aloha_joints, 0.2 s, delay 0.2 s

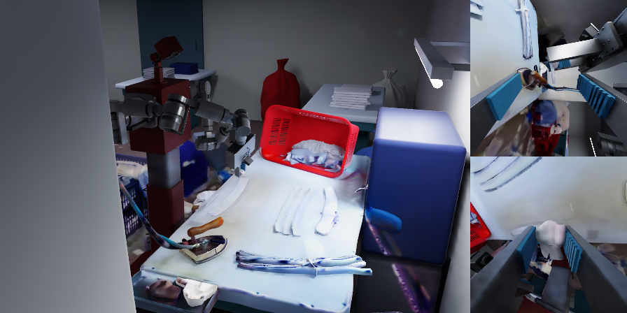R joints 3 82 147 49 -38 63 39, 421 -96 248, -15 40 -91, -29 -89 -35, 32. L joints -96 -98 136 -118 -26 62 -59, 385 -47 253, 31 -90 -31, -5 -34 94, 74. Camera 953 -1612 899, -32 88 -34, 94 34 0
[-1.681, -1.716, 2.379, -2.062, -0.449, 1.074, -1.022, 1.00, 0.044, 1.426, 2.567, 0.862, -0.669, 1.105, 0.685, 0.44]

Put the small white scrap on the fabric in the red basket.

[-1.709, -1.811, 2.414, -1.905, -0.397, 1.010, -1.009, 1.00, 0.044, 1.426, 2.567, 0.862, -0.669, 1.105, 0.685, 0.40]
